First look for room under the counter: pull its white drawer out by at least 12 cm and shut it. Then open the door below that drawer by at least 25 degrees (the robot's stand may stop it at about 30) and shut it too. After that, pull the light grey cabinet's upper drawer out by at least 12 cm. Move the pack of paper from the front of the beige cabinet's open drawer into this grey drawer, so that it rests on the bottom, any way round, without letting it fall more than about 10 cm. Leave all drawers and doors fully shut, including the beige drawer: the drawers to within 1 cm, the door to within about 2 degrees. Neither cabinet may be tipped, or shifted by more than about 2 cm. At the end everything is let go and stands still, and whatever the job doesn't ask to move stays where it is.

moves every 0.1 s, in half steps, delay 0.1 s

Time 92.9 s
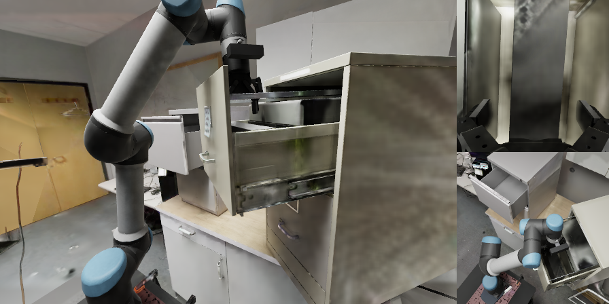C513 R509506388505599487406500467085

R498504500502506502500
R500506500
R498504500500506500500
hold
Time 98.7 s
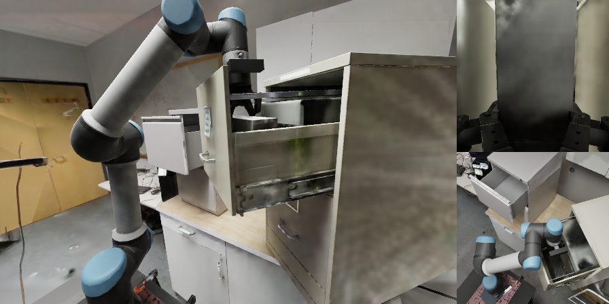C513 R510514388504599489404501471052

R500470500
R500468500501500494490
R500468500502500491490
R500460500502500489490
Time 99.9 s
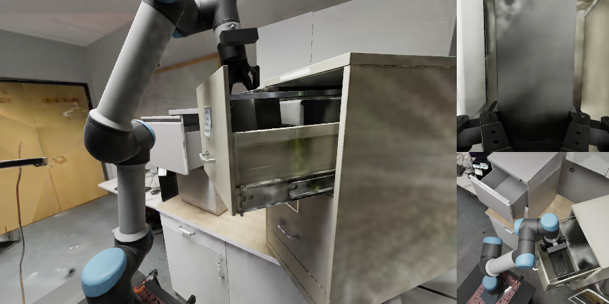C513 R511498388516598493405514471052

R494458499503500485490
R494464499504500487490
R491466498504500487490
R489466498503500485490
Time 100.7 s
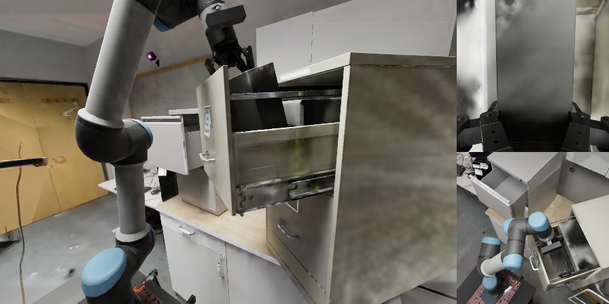C513 R509487388531595497408529472052

R487468498504500487490
R485466499502500487490
R481460498503500483490
R481460498503500485490
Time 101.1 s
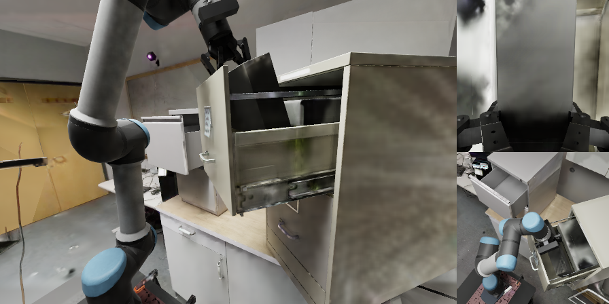C513 R507482387537593499410535473052

R483462497505500485490
R483460497503500485490
R483460497503500483490
R483460497503500483490
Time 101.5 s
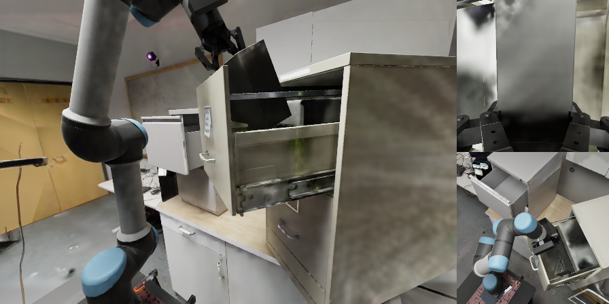C513 R505477386544590501413543474052

R485460499504500481490
R487460498504500481490
R488458500504500481490
R490458500504500481490
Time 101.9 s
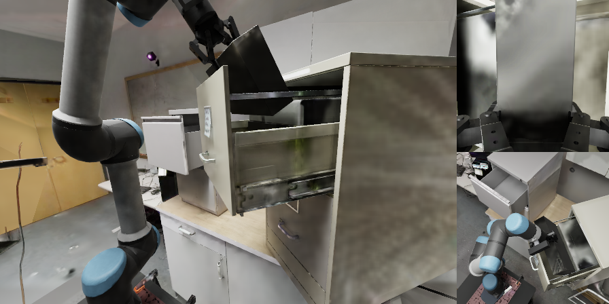C513 R504471386553585503418552476052

R490458502506498478490
R490458502506498476490
R490456502506500476490
R492464502504500481490
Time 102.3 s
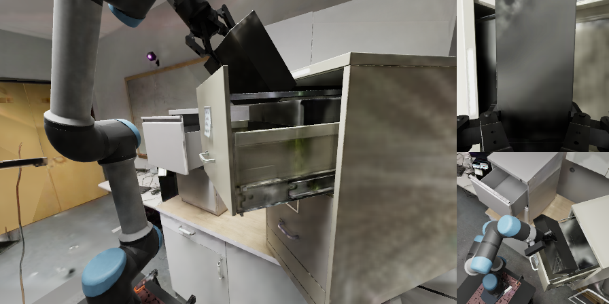C513 R503465386562578507425562477052

R494462503504500481490
R496462503504500479490
R497456505506500476490
R494458503506500476490
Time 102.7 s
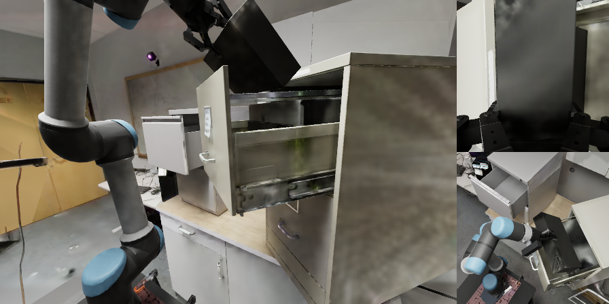C513 R503459385570571509432570480053

R495456505506500476490
R494458503505500475490
R495464505504500479490
R494476503504500487490
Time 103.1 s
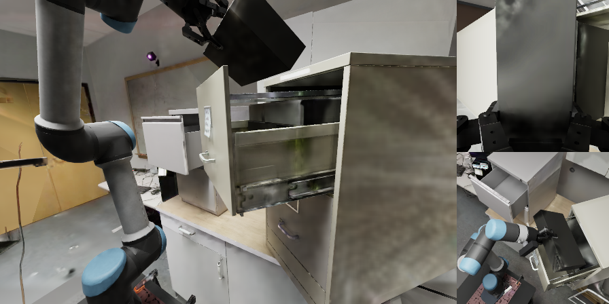C513 R503453385579561511441579483054

R495486505
R494492503
R495492505
R494492503
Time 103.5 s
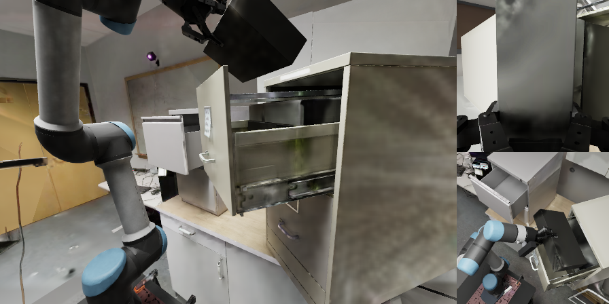C513 R503452385580558512444581484054

R495492505
R494494503
R496496503
hold
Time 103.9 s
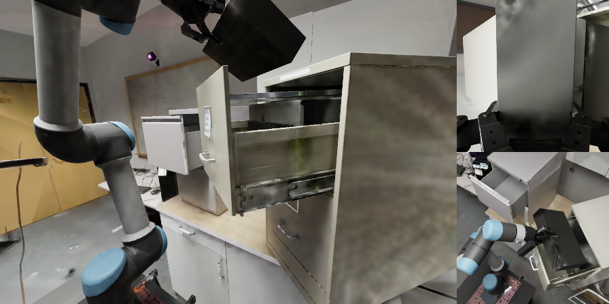C513 R503451386581558512444582484054

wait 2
R498500509500498500490
R493502528500494502490
R484504556501490504490
R473508583501486504490
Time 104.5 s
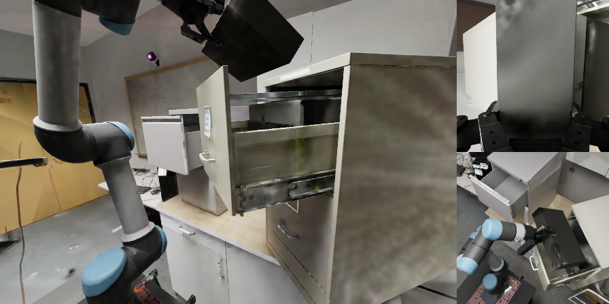C513 R502451389580558514444581483054

R461510605499482506490
R448510620499480506490
R435508629499478506490
R422508631501476506490
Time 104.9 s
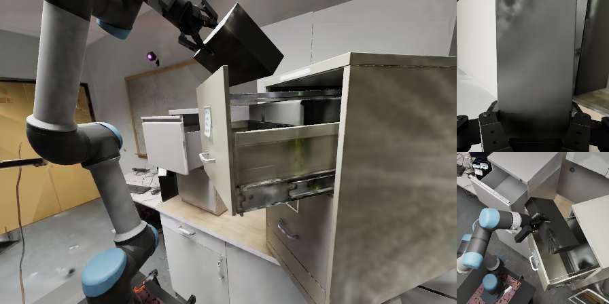C513 R494453407576561522444579476053

R413506629501474504490
R406506622499476504490
R401504611498478502490
R401502597500478502490
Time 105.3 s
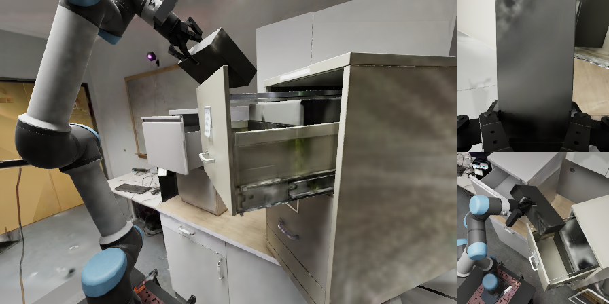C513 R476454433570563535446578467052

R409498579500480500490
R420498562500484500490
R439498544500488500490
R462500526500494500490
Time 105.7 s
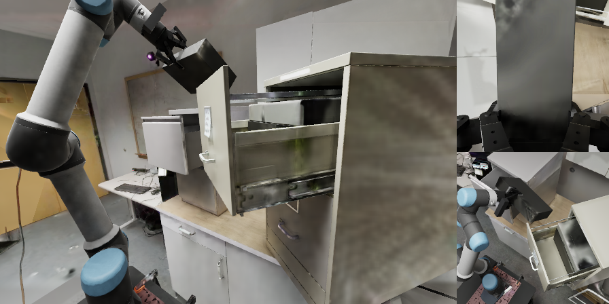C513 R462454444565563542450578462052

R486498511
hold
hold
hold
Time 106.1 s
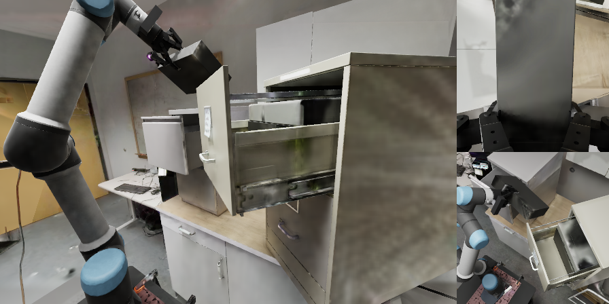C513 R459453447565563543451578461053

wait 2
R501500506
R502502522500498498490
R501504547499496496490
R497504576501494494490
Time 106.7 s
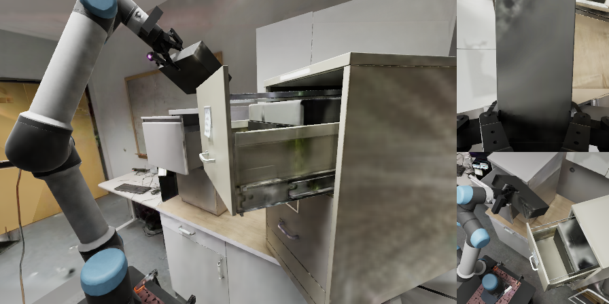C513 R459454449565563543452578460052

R485506603500492492490
R470510626502490489490
R450512642504490489490
R426514653508490488490
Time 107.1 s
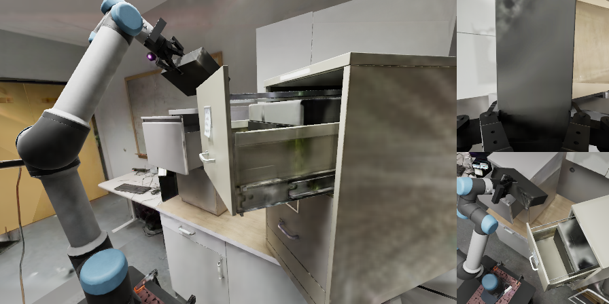C513 R456455467566559547458581459052

R402514656510488488490
R378516648512488488490
R365516632512488489490
R363518612513490491490
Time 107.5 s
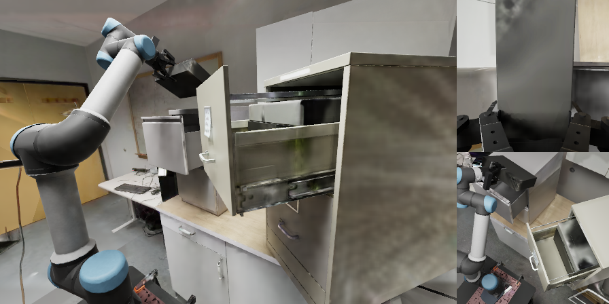C513 R438457494566550555467586461053

R374516588511492492490
R396512563509494494490
R432508536506496497490
R471504516
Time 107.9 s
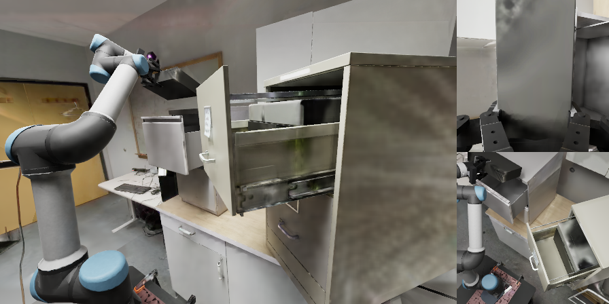C513 R416459509565543562473590466052

R494500503
hold
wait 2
R502512500494502503490
R502524500491502508490
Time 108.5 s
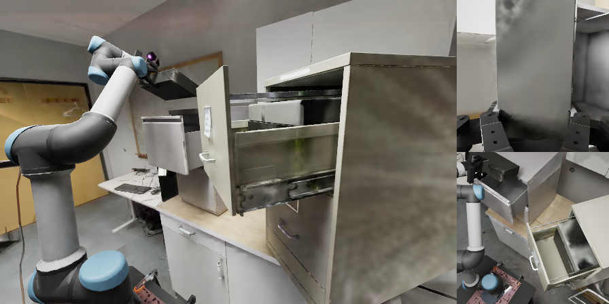C513 R414460511565543563473590466052

R502534502486500511490
R505534503486500511490
R505534503486500511490
R505534503486500511490
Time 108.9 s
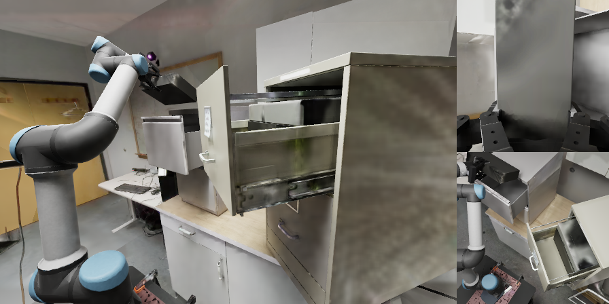C513 R414465511562552559468585459052

R503534504486500513490
R505534505486500511490
R505534505486500511490
R505534503486500511490
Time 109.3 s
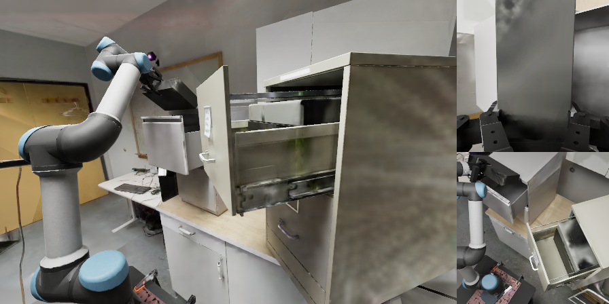C513 R415471512558561554462579452052

R502526502490500510490
R505528503489500508490
R505528505489500508490
R507534507487500509490
